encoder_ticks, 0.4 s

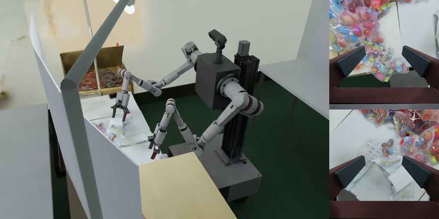R joints 151 -91 -100 -72 23 108 -21, 700 -137 142, 34 29 -90, 65 -76 0, 78. L joints -122 -98 113 -119 0 132 -16, 597 286 166, 34 -5 -94, -15 -99 0, 78. Torso joints 453. Base. Camera 935 1476 1320, -28 -78 -56, -94 33 0
3767,1014,913,1229,2312,3278,1806,78,657,930,3333,696,2048,3551,1867,78,453,0,0,2048

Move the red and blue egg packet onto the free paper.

3767,1014,913,1229,2312,3278,1806,78,657,930,3333,696,2048,3551,1867,78,453,20,-1,2048
